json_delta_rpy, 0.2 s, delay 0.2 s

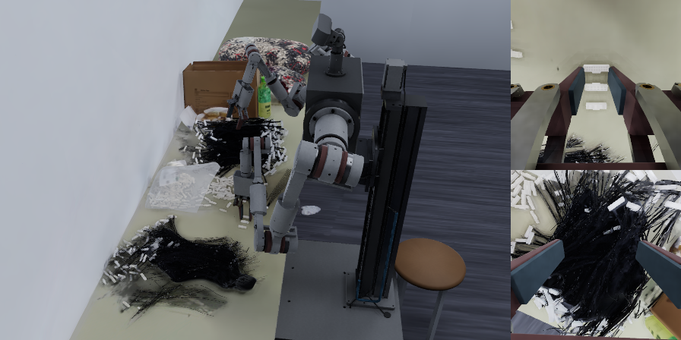R 398 -408 169, 30 0 -96, 60 -77 19, 78. L 280 19 18, 1 0 -100, -99 14 -1, 28. Camera 40 1553 1288, 11 -82 -56, -99 -13 0

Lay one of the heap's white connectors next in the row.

{"left": {"position": {"x": 0.3, "y": 1.0, "z": -0.2}, "rotation": {"roll": 0.1, "pitch": 0.1, "yaw": 0.0}, "grip": 0.50}}
